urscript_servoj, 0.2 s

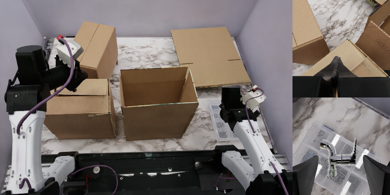R joints 0 46 30 -38 45 44, 194 -402 113, 42 -70 -58, -85 -52 0, 84. L joints 1 57 79 -53 38 19, 246 219 346, 69 -59 -42, -65 -76 0, 0. Camera -193 53 933, 50 -6 -86, -5 -100 4
servoj([0.0055, 0.8050, 0.5319, -0.6603, 0.7868, 0.7646]) # right
rq_move(15) # right
servoj([0.0129, 0.9907, 1.3868, -0.9334, 0.6563, 0.3383]) # left
rq_move(255) # left

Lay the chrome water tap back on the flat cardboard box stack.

servoj([-0.0055, 0.7970, 0.4306, -0.5356, 0.7684, 0.7481]) # right
rq_move(11) # right
